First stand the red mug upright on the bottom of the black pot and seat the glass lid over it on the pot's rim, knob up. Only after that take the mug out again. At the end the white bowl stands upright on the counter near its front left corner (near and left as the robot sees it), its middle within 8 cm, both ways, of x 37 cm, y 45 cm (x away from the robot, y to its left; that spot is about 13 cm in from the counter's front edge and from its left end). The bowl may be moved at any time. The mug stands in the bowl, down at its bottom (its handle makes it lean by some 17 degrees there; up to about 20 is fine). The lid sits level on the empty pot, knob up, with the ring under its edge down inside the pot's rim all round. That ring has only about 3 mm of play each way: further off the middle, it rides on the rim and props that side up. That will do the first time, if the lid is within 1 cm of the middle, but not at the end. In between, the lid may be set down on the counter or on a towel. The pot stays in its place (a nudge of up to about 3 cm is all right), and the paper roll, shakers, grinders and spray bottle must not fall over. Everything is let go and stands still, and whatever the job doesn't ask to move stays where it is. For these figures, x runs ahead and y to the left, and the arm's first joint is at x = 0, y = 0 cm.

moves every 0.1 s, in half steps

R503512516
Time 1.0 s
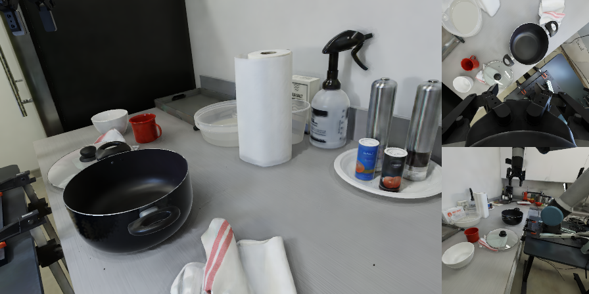C527 R413506393501600500494500400085

R504522530500502500500
R510552569500506500490
R514578602501508502490
R520602634501512502483
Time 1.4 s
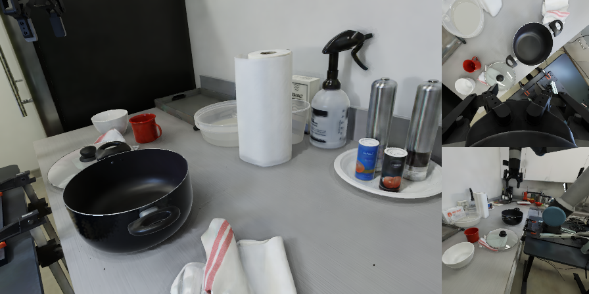C527 R414509398502600500493500400085

R520618657501514502483
R522628671501514502482
R521634677501514502485
R521638680503514503483
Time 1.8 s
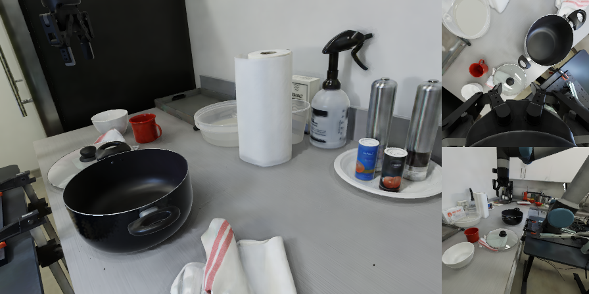C527 R418525420501600501487501401065

R522638681503514503484
R522638681504514502483
R523638683503516500485
R522640678503516500480
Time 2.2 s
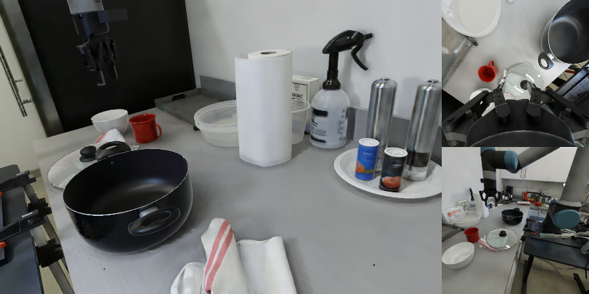C527 R421539438501600502482502402053

R521644674503516500483
R517642649501514502488
R513640626501510502489
R508622589501506502500
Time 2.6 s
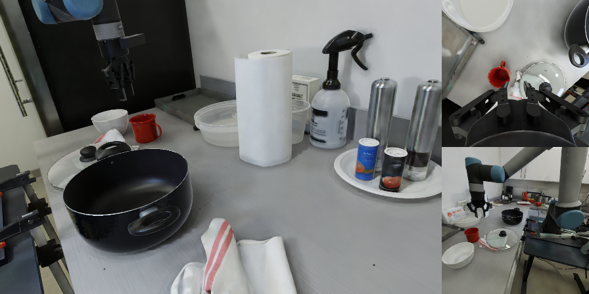C527 R424557460501600503475503403035

R503606560
R501580536
R498560520
R498540510
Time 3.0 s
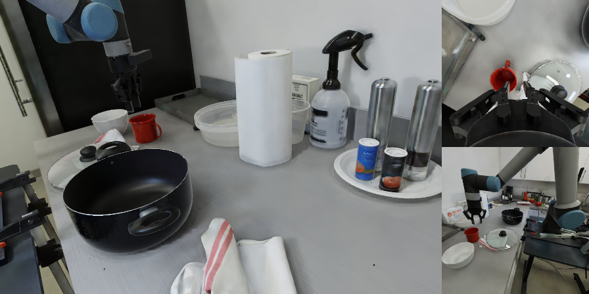C527 R425567465501600503474503404034

R498526504
R496516501
R494510499
R494508499
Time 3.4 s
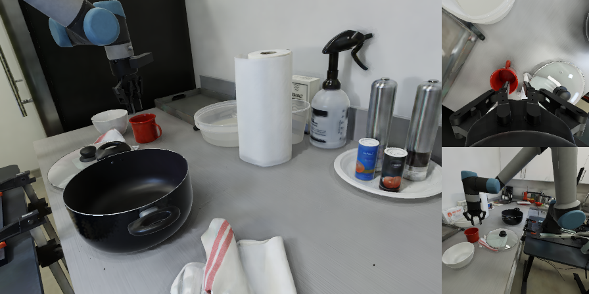C527 R425570466501600503474504404034

R496506498
R496504498
hold
hold
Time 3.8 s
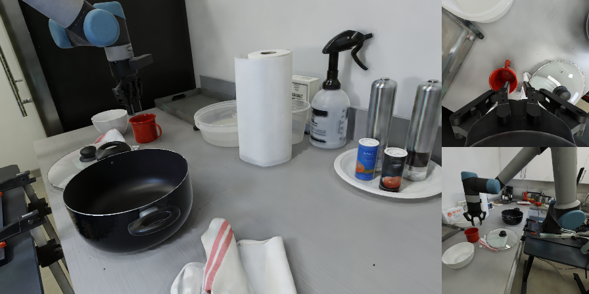C527 R424570466501600503474503404034

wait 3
R496520501
R491542505
R491562505
R491576505
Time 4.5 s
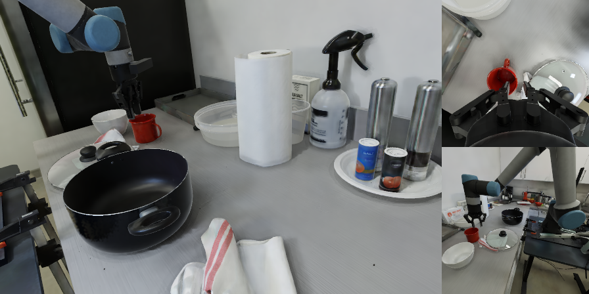C527 R424573466500600503474503404034

R494578505
R495574504
R497562503
R498550501
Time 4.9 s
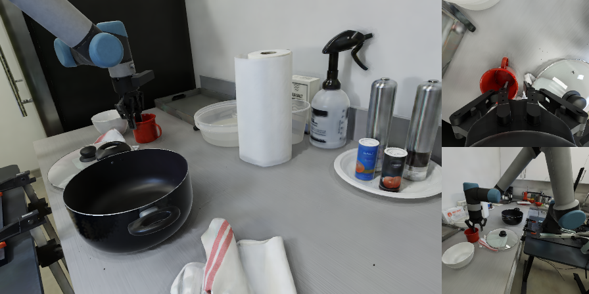C527 R423583467500600503474503404034

R500532500
R500520500
R501510502500500500466
R501502502500500500466
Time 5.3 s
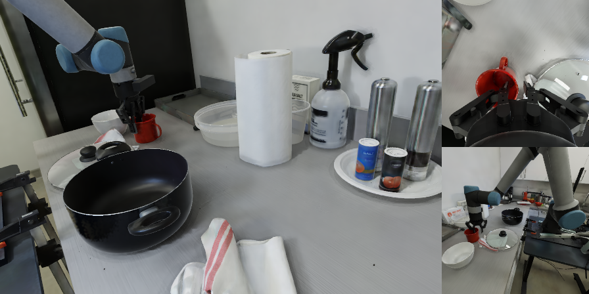C527 R423586466500600503474503404034

R501500502500500500466
R501496502
R501496502500500500477
R501494502500500500491
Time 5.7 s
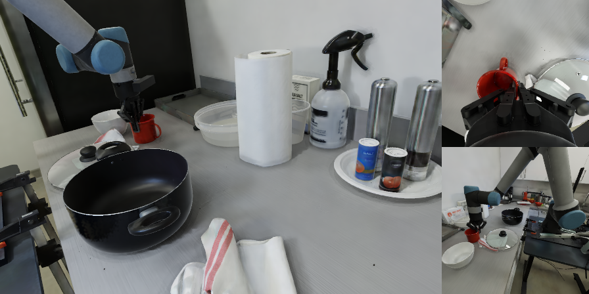C527 R423586466500600503474503404005

R501494502
R501492502
R501468502
R501442502
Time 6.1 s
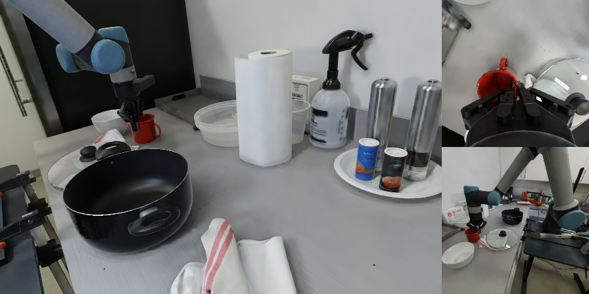C527 R422586466500600503474503403005

R503392500
R504348502
R506322492
R509308482
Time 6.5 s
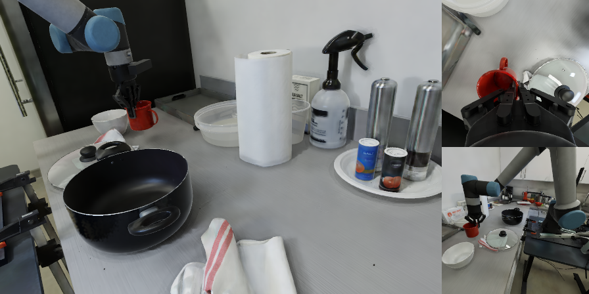C527 R422571466500600502474502403005

R513328453
R519352425
R528392383
R536426349
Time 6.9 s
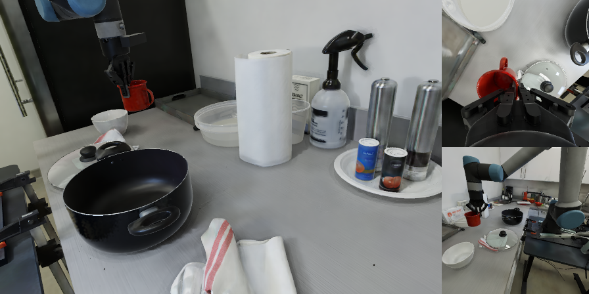C527 R424553458500600503474502403005

R542456318
R544474298
R546486289
R545490284
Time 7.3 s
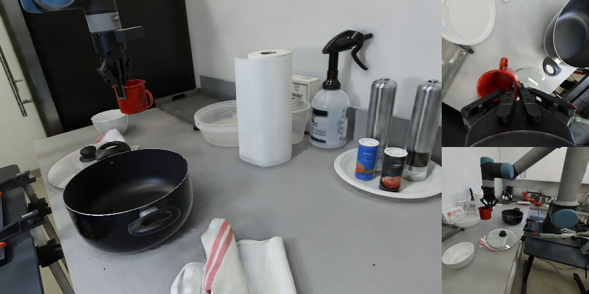C527 R429550438500600503474503403005

R546494281
R544494280
R546496279
R544496280
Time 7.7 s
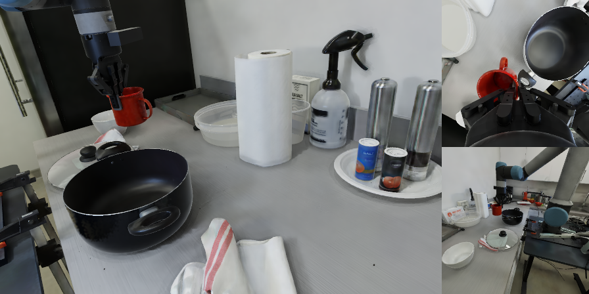C527 R435550409500600503474503403005

R544496280
R544496280
R544498283
R542502287
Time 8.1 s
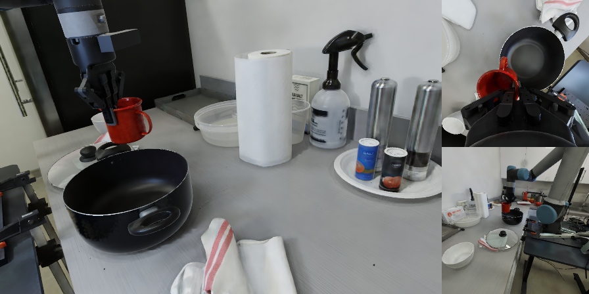C527 R440550386500600503474503403005

R535522319
R528544348
R520580393
R513612427
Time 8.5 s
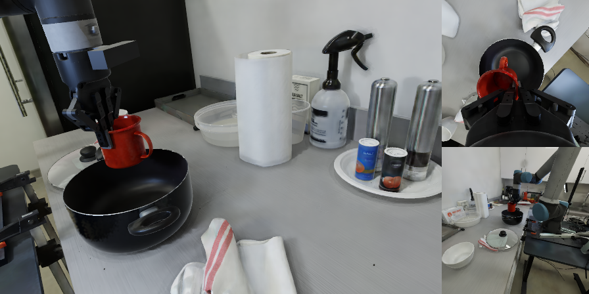C527 R445555364500600503474503403005

R507636458
R504650476
R501634489
R499614493
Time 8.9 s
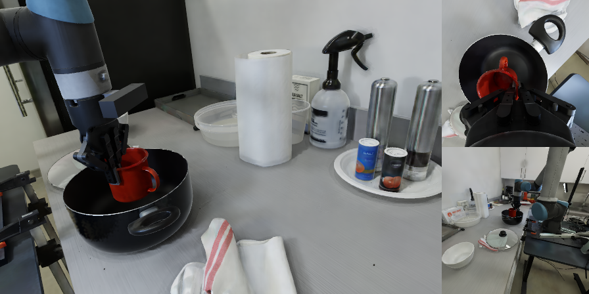C527 R445571360500600503474503403005

R499586496
R500562497
R500540497
R500524497
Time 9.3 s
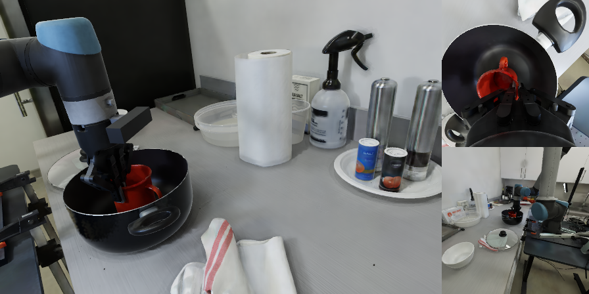C527 R445580360500600503474503403005

R500512497
R500504497
R502502496
hold
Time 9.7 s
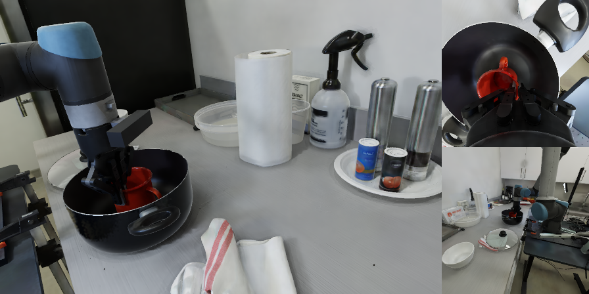C527 R445581360500600503474503403005

hold
hold
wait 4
R501508502
R501518502
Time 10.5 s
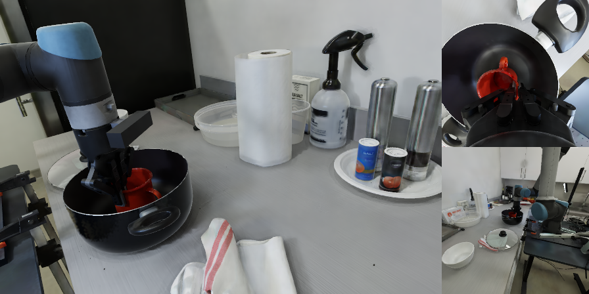C527 R445582359500600503474503404005

R501522502
R500524503
R498518501
R497512503
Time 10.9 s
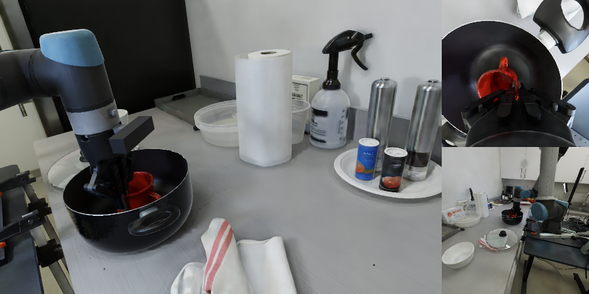C527 R446584359500600503474503404005

R497508503
R497504503
R498504501
hold
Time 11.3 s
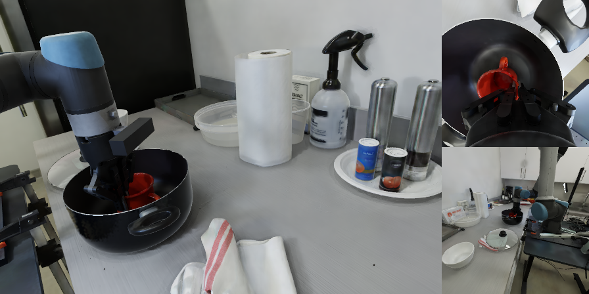C527 R446585359500600503474503404005

hold
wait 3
R500498503500500500514
R500498500500500500512
R500498500500500500529
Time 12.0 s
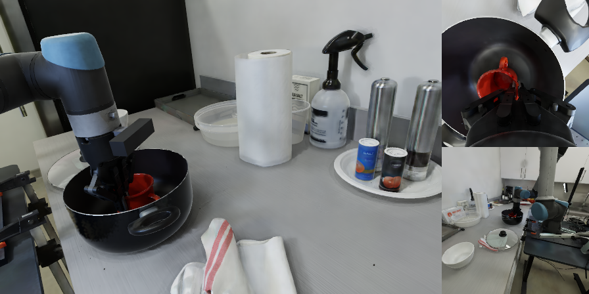C527 R445585360500600503474503404009

R500498500499500498529
R500476500499500498522
R502454499499500498517
R497412503500500500507
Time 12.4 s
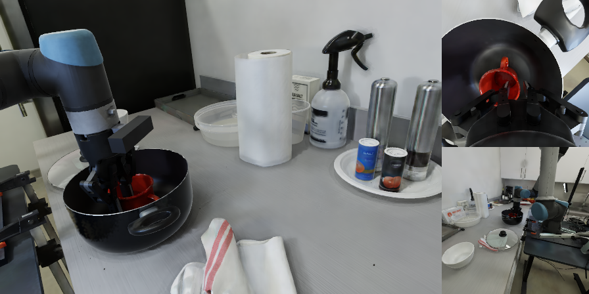C527 R445583360500600503474503404034

R494378505
R481370524
R467372542
R444400580500500500506
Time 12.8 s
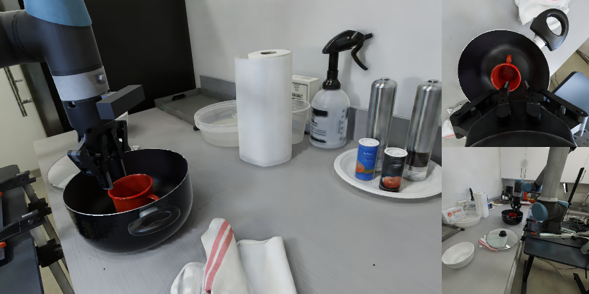C527 R444570361500600503474503404034

R424428609500500500506
R406454637500500500510
R392474656501500502510
R384486668501500502510
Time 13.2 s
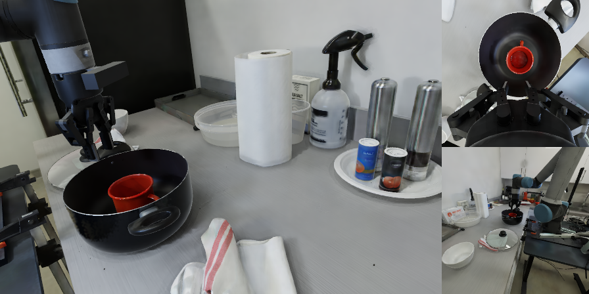C527 R433562378500600503474503404041

R379494674501500502509
R375498678501500502510
R373500679501500502509
R373500679501500502510
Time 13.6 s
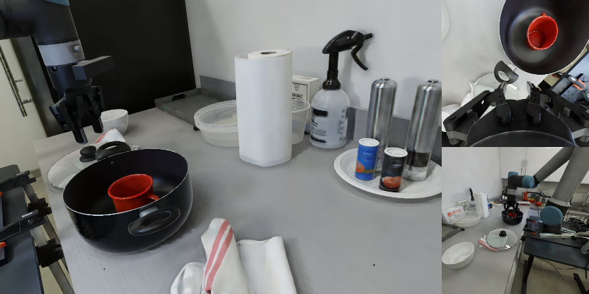C527 R418561399499600504474503404050

R373500679501500502508
R383510666501500502508
R394520652501500502508
R416548621
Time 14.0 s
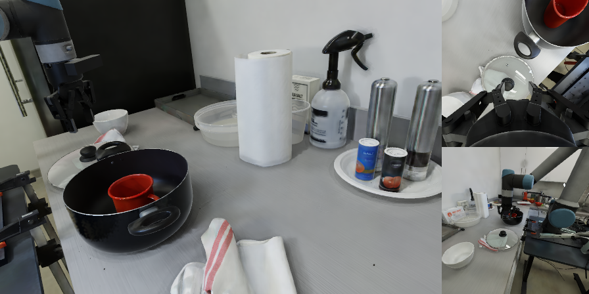C527 R406562417499600504474504404057

R437570593
R460578561
R476578537
R487566521
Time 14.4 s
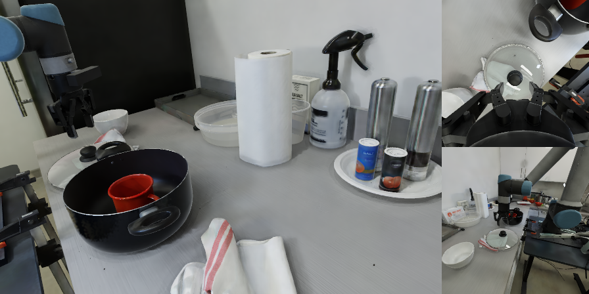C527 R398570428498600504474504404060

R493552511
R497536505
R497522503
R498514501
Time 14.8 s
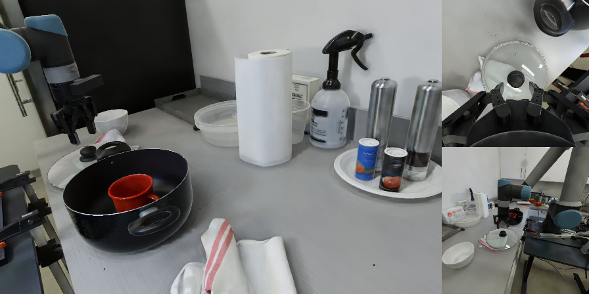C527 R398575429499600504474504404060

R500508500
R500504500
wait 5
R498518501502500499500
R495534504503500495500
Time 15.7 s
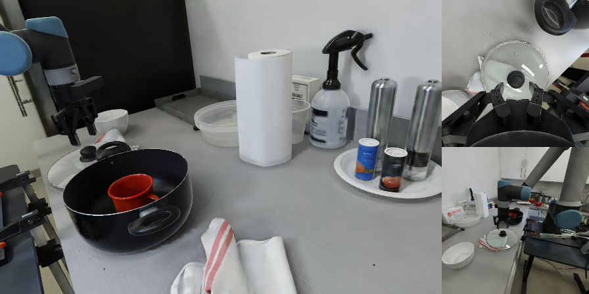C527 R398576429498600504474504404060

R495548504
R494558505
R495556504
R497552503
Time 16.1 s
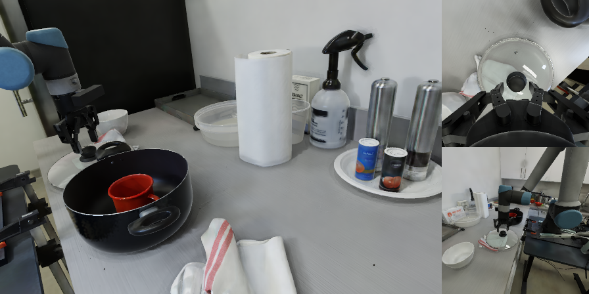C527 R397583430500600506474506404060

R498542501
R498534501
R500522500
R500512500
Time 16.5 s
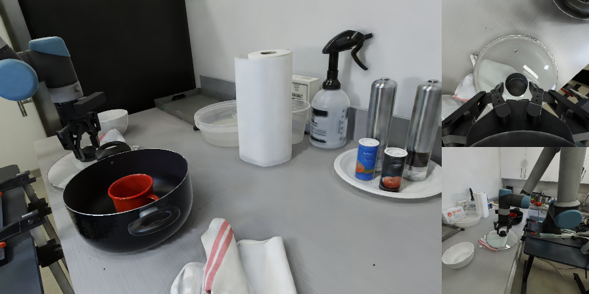C527 R397587430500600506474506404060

R500504500500500500460
R500500500500500500460
R500498500500500500460
R500496500
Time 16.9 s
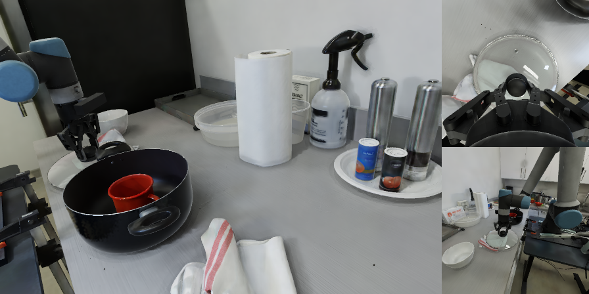C527 R397588430500600506474506404049

R500496500500500500460
R500494500500500500460
R497472503500500500460
R497450505500500500460
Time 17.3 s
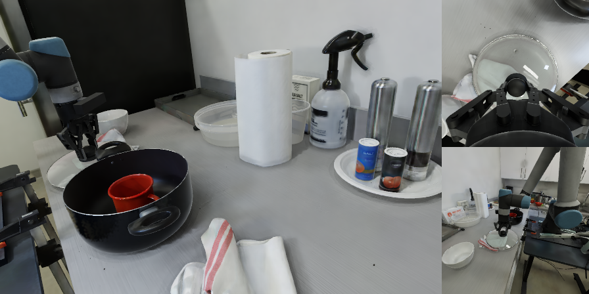C527 R396587430500600506474505404042

R484432518
R473418530
R473398530
R478380526
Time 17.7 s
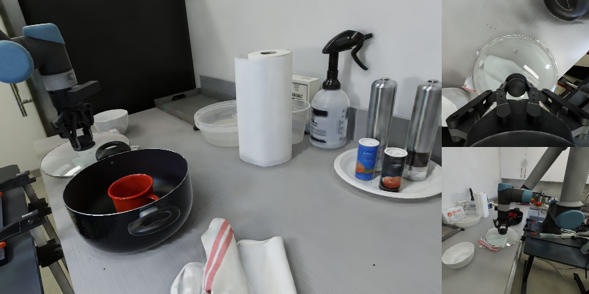C527 R394580432500600505474505404042

R487352519
R495328509
R511334494
R522346479
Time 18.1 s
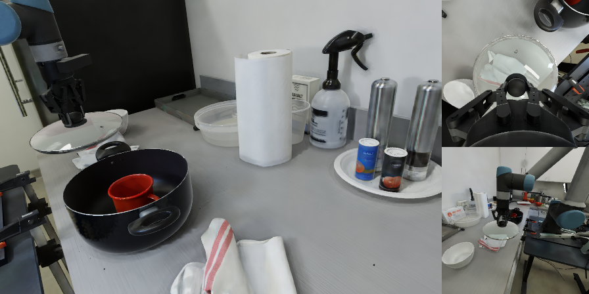C527 R393560433500600505474505404042

R546380449
R566412425499500498490
R593444395
R615468372
